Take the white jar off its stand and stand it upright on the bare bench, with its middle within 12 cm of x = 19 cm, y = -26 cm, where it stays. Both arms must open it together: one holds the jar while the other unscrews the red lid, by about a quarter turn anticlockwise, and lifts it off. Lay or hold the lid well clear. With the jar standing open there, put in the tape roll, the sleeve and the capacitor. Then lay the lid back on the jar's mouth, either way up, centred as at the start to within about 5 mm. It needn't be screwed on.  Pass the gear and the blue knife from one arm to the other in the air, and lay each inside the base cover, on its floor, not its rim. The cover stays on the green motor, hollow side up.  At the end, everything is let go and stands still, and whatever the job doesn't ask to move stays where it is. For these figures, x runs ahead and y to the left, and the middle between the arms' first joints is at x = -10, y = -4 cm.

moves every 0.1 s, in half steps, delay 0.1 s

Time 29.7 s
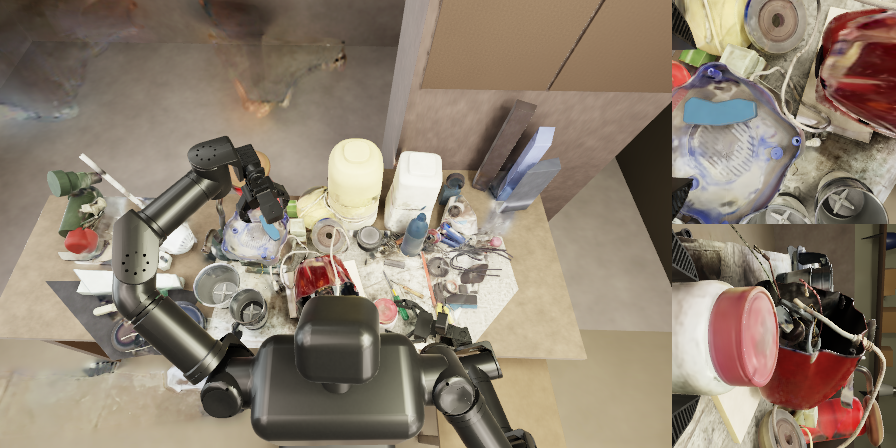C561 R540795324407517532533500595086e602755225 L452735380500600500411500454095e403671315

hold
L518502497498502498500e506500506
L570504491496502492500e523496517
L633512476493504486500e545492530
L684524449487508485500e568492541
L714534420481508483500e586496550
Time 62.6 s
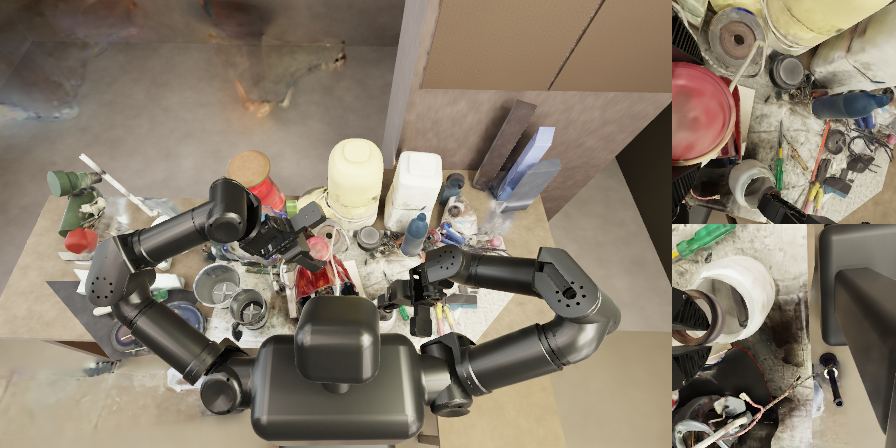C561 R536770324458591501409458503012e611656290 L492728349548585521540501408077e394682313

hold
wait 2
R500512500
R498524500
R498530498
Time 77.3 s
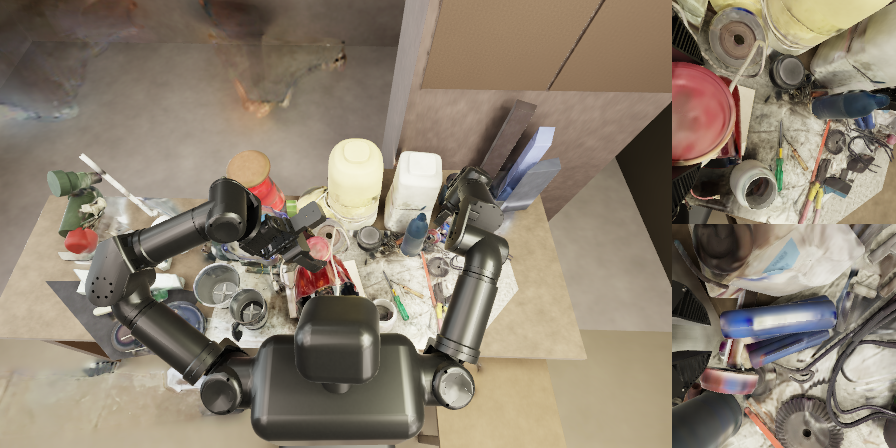C561 R593789407477597496445484418021e586692336 L492728349548585521540501408077e394682313

R496518498
R498516500498500498500
R498514500
R496512500
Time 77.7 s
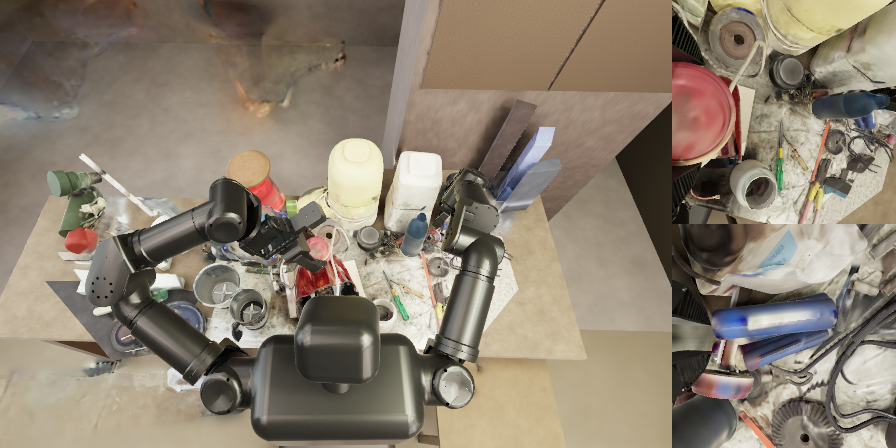C561 R593792406479598495445484418021e585695337 L492728349548585521540501408077e394682313

R498510500
R496510500
R496510500
R496510500
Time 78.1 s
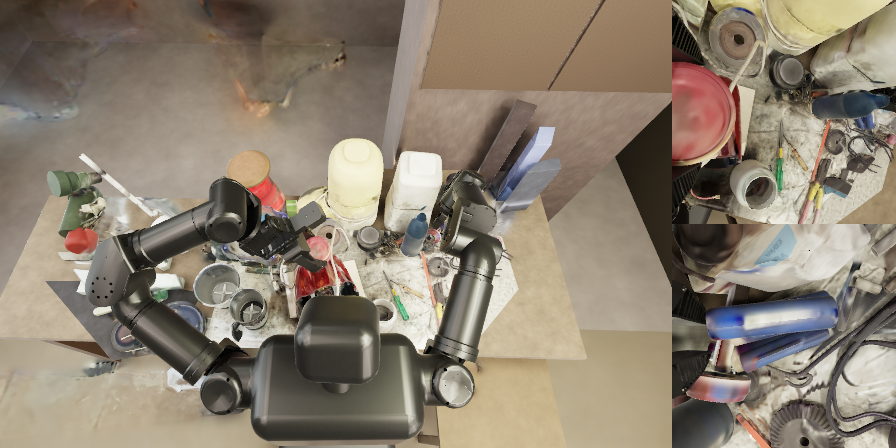C561 R592794406479598495445484418021e584696338 L492728349548585521540501408077e394682313

R496508500
R496504496500506500500
R496502494498510500500
R496500492498512502500
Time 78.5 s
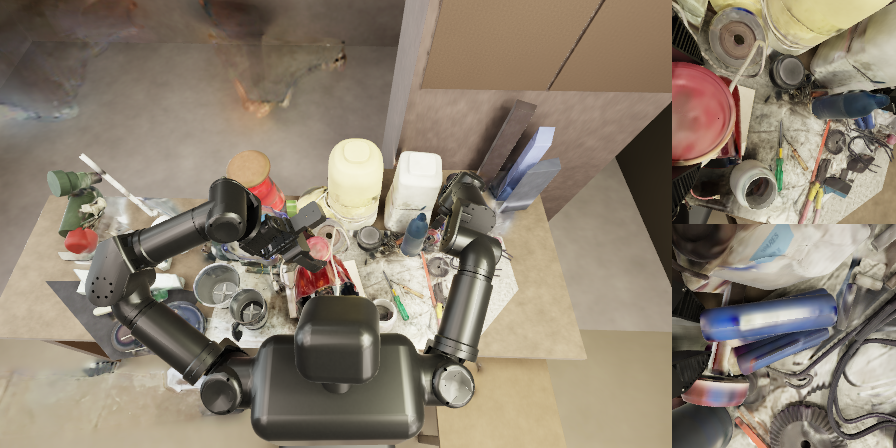C561 R592795406479598495443484420021e584696338 L492728349548585521540501408077e394682313

R498498494498510502500e510496496
R498498492498510502500
R498500494498510502500
R498500492498510502500
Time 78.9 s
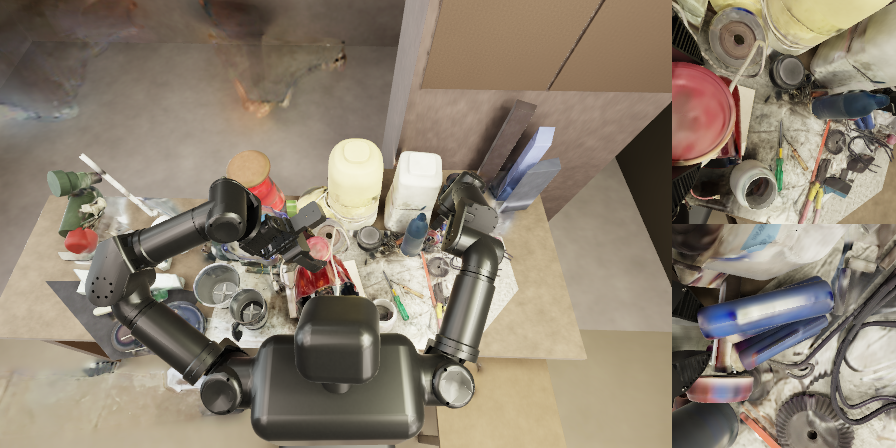C561 R592795405478598496437483424021e585696337 L492728349548585521540501408077e394682313

R498502492498512502500
R500502492498508502500
R500500492498508500500
R500500490496510500500
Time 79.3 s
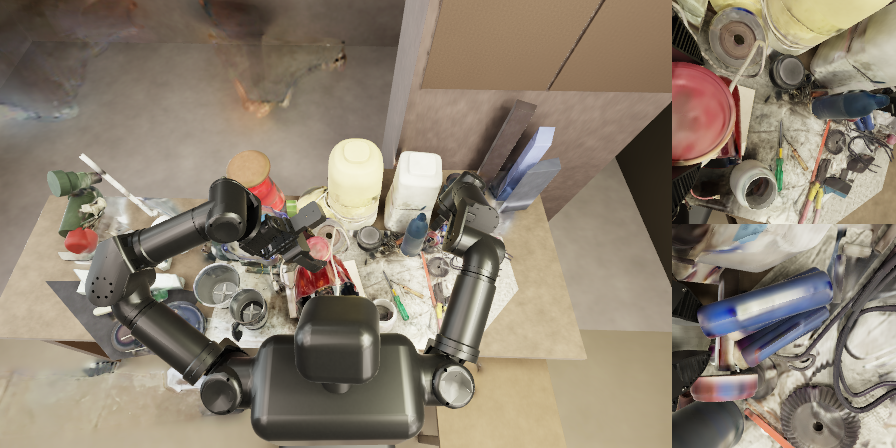C561 R592795404477597497433482428020e585695337 L492728349548585521540501408077e394682313

R500500490496510502500
R498502492498510502500
R500502494498508502500
R500500492
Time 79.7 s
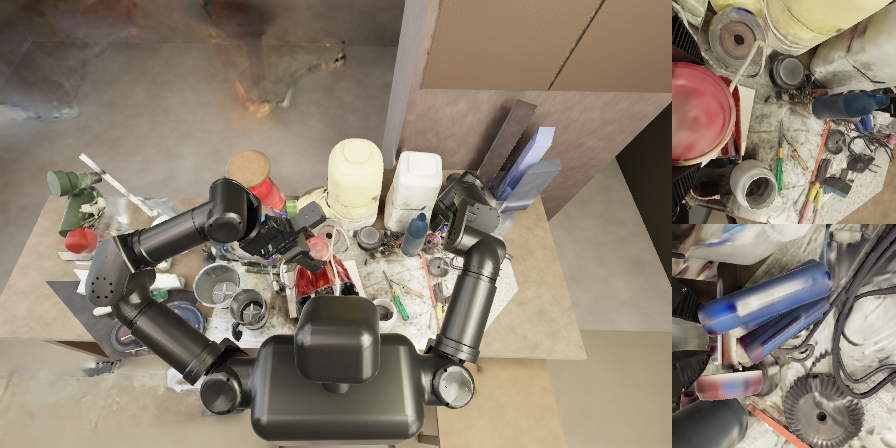C561 R592795403477597497428481433020e585694337 L492728349548585521540501408077e394682313

R502502496
R502502496
R502502496
R500502496
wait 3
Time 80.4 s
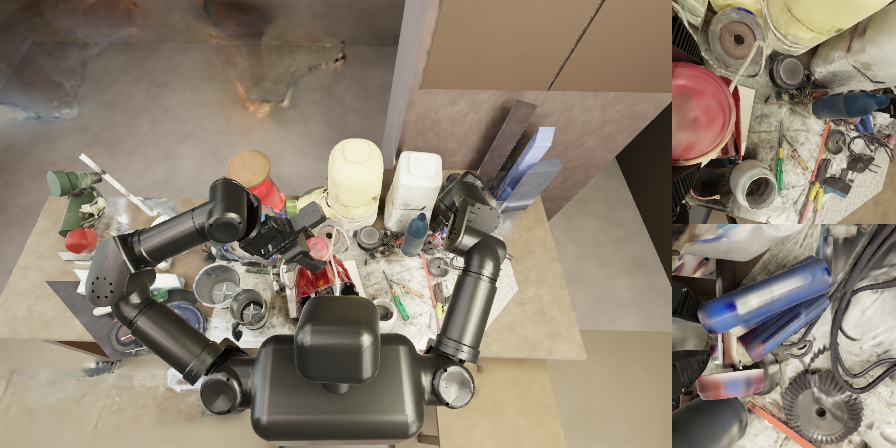C561 R592795403476597497428480434020e586695337 L492728349548585521540501408077e394682313

hold
R504500500
R508500500
R512500499
R514500501
R506500502498508498500
R496500502494514496500
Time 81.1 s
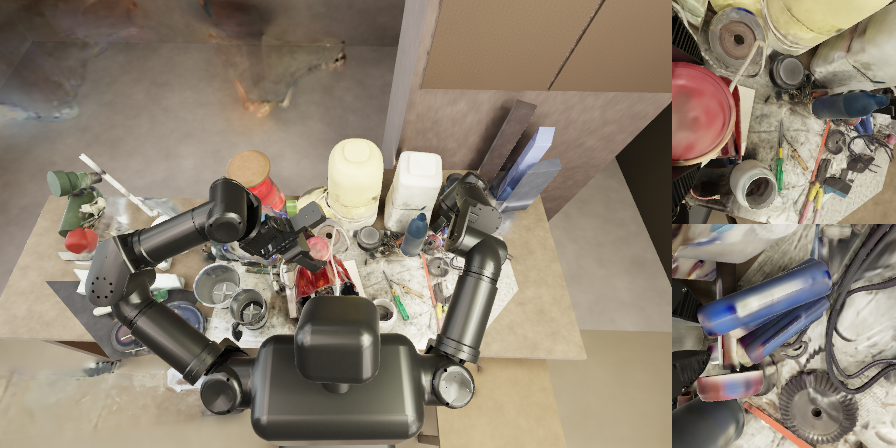C561 R593795402475597496427479435020e586695337 L492728349548585521540501408077e394682313

R488500505494512496500
R486500507494510498500
R488500507494510500500
R490500508496508498500
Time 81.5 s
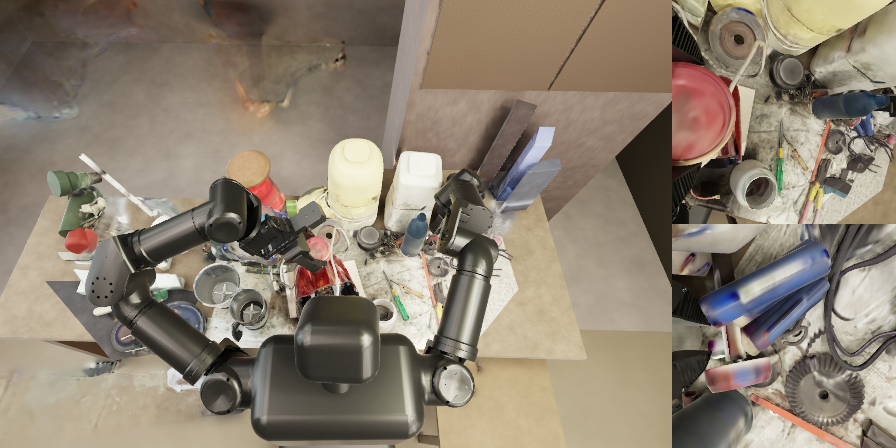C561 R591795402476597493421476444020e583699338 L492728349548585521540501408077e394682313

R492500506498508498500
R492502504500504498511
R494504502500500500511
R492504502500498500508
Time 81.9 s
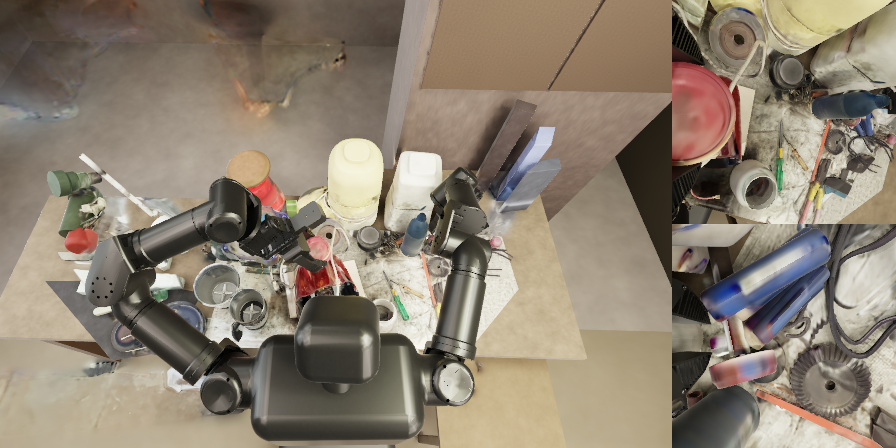C561 R590796402477597492418476449026e580702339 L492728349548585521540501408077e394682313

R492504502
R492502502
R492502502
R494500502
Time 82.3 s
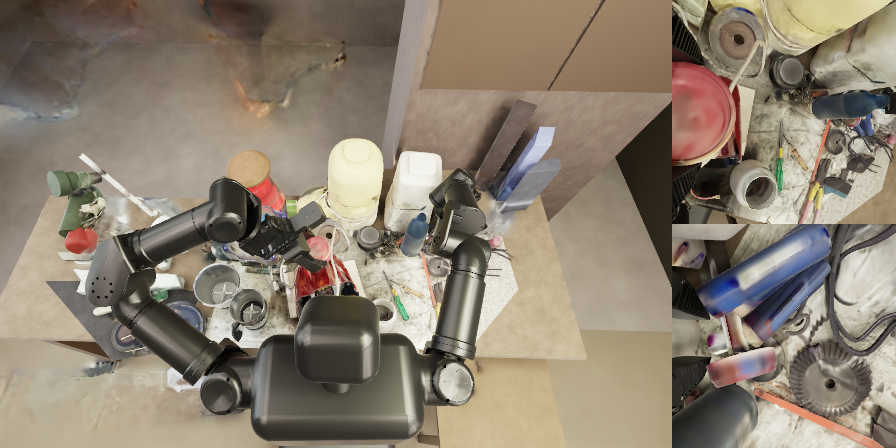C561 R590797402477597492418476448031e580702339 L492728349548585521540501408077e394682313

R494502502
R494502502
R494502502e512500497
R494502500e512500497
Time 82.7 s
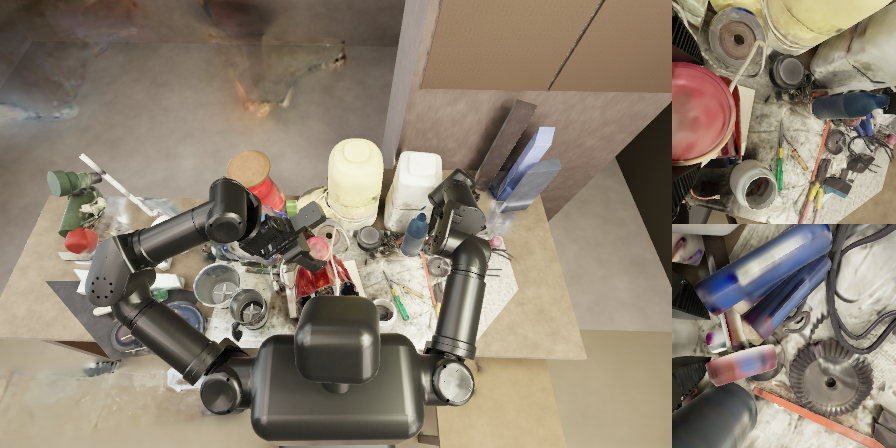C561 R589798401477597491418476448031e580702339 L492728349548585521540501408077e394682313

R490504500
R494502500
R498498504
R498498504
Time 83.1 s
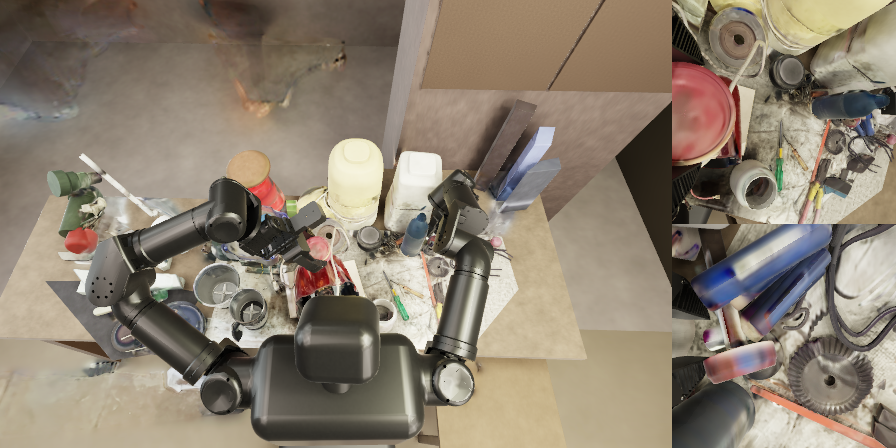C561 R588799401477597491418476448031e582702339 L492728349548585521540501408077e394682313

R498498504
R498498504
R498496504
R500498504
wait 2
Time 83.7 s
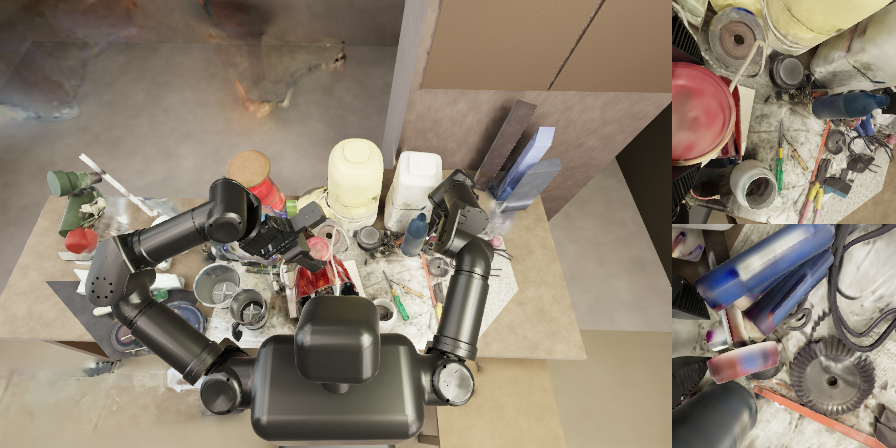C561 R588798401477597492418476448031e582702339 L492728349548585521540501408077e394682313

hold
hold
R498508496498502502500
R498516494496502502500
R500514494
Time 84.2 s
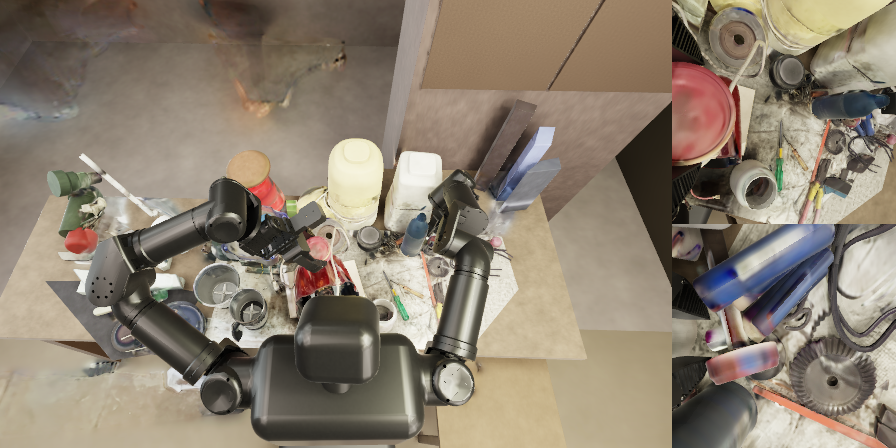C561 R588799401476597491418475449031e582703339 L492728349548585521540501408077e394682313

R500512496
R502512496496500500500
R500514494e494526502
R502514496
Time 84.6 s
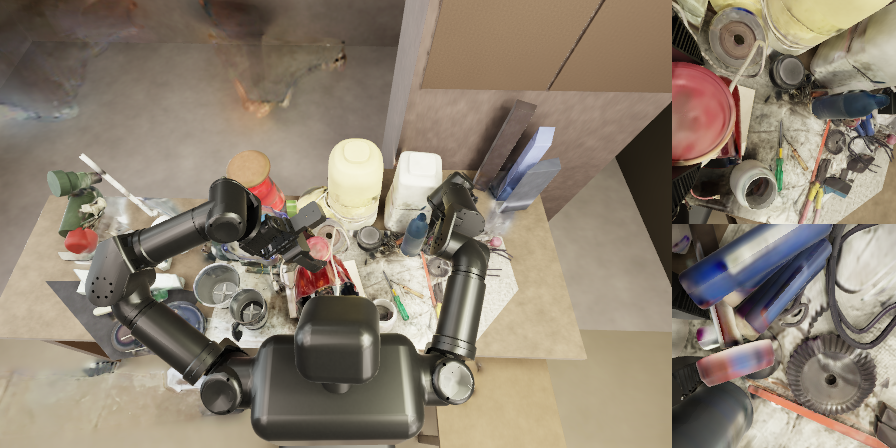C561 R587802400475596489418473449031e581706339 L492728349548585521540501408077e394682313

R500512498
R500508498
R500508498
R498510500
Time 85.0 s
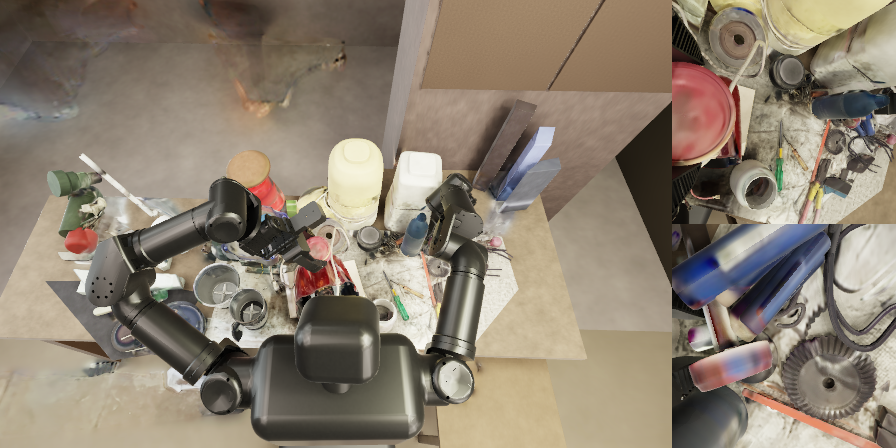C561 R587804400475596489418473449031e580708340 L492728349548585521540501408077e394682313

R498510498
R498506500500502500479
R498502500500502502479
R500500500500500500484
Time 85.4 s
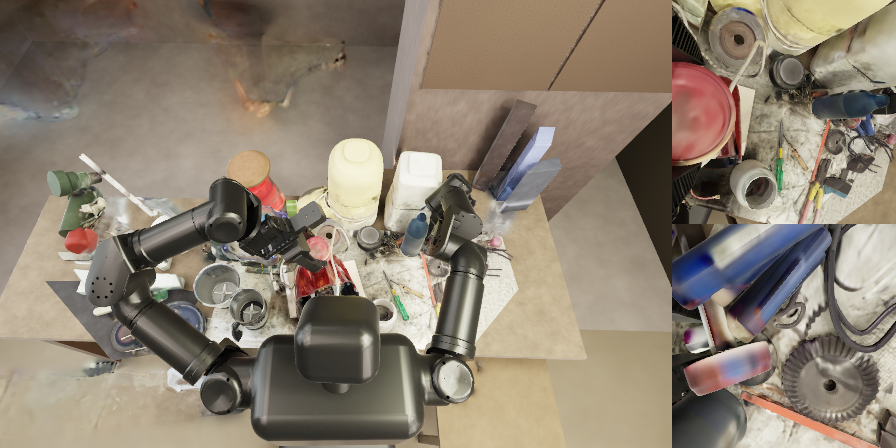C561 R587805399475596489418473450025e580709340 L492728349548585521540501408077e394682313

R500500500500500500486
R500500500500500500486
R500500500500500500486
R498494504504504506490
R496486508506508510490
R496480508509510512490
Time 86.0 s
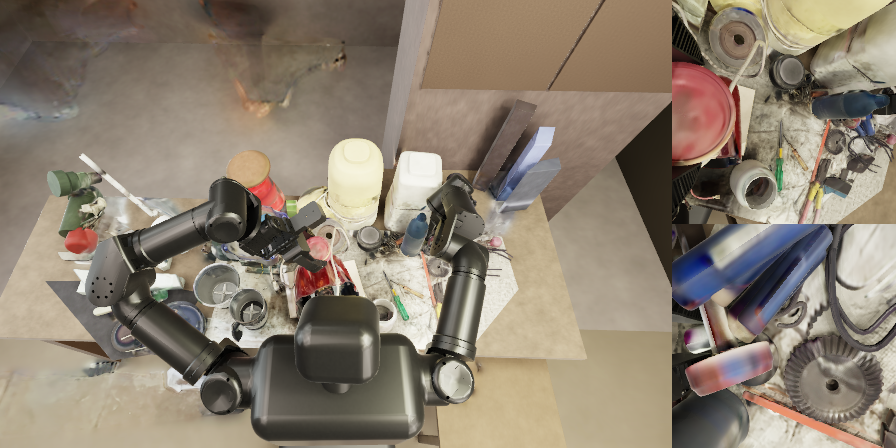C561 R587805400473596491417472451024e582708339 L492728349548585521540501408077e394682313

R498476510511510514490
R500482506506506508490
R500492504
R498496504
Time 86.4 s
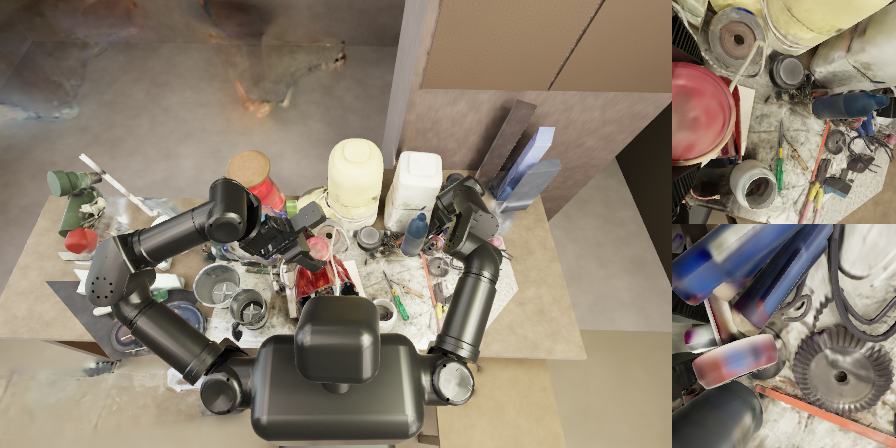C561 R587802401466594497417469454024e587703337 L492728349548585521540501408077e394682313

R500496502
R500496502
R500496502
R500496502
R500496502
R500498502
hold
